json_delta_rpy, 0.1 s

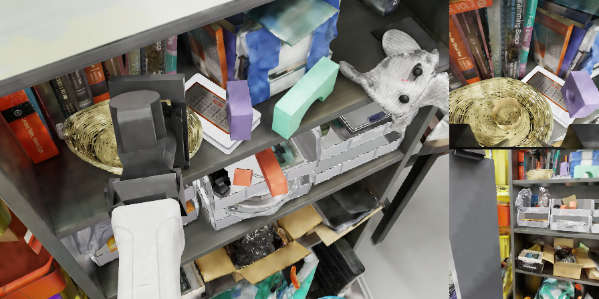R 536 140 502, 84 12 -53, 14 -99 1, 35. Camera 146 0 1134, 53 6 -85, 11 -99 0

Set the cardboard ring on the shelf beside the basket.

{"arm": {"position": {"x": 8.9, "y": 2.4, "z": -3.8}, "rotation": {"roll": 0.0, "pitch": 0.3, "yaw": 0.0}}}
